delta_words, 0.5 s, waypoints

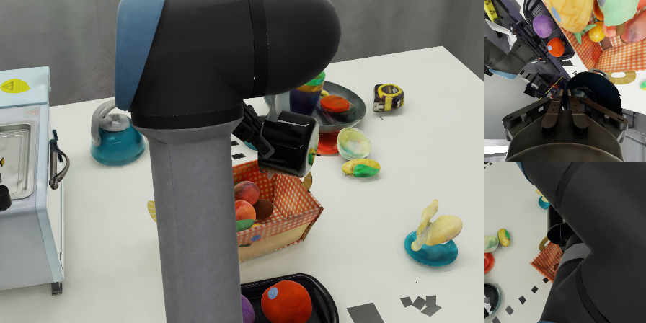R 37 671 913, 66 55 -51, 30 43 85, 8. Camera 915, 0 61 79, 100 0 0

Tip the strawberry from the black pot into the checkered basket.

R right 55 up 71 away 70 tipaway 8 ccw 4 tipleft 22 close 8
